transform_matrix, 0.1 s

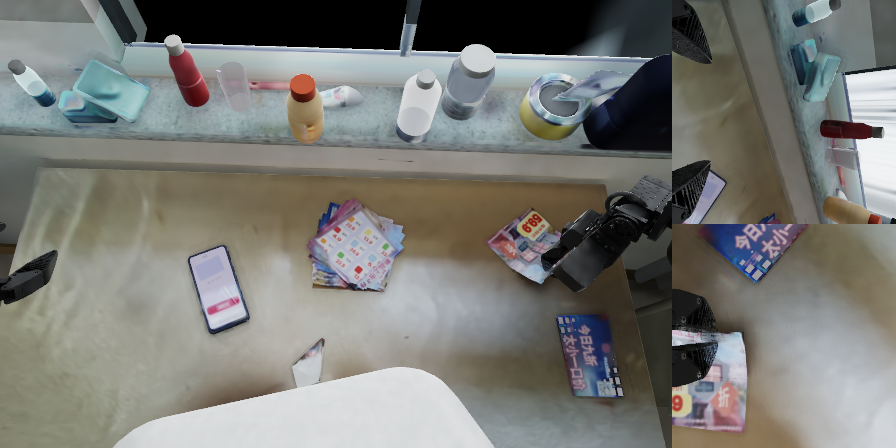R 415 -400 48, -7 8 -99, 70 72 1, 8. L 374 444 236, 74 -32 -59, -39 -92 1, 92. Camera 159 -12 895, 36 2 -93, 5 -100 0
right matrix: -0.715 0.696 -0.073 0.415 0.691 0.718 0.078 -0.400 0.107 0.005 -0.994 0.048; gripper: 0.008
left matrix: 0.541 -0.393 0.744 0.374 -0.226 -0.920 -0.321 0.444 0.810 0.006 -0.586 0.236; gripper: 0.092

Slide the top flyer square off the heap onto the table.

right matrix: -0.711 0.699 -0.076 0.417 0.695 0.715 0.075 -0.422 0.107 0.001 -0.994 0.027; gripper: 0.000
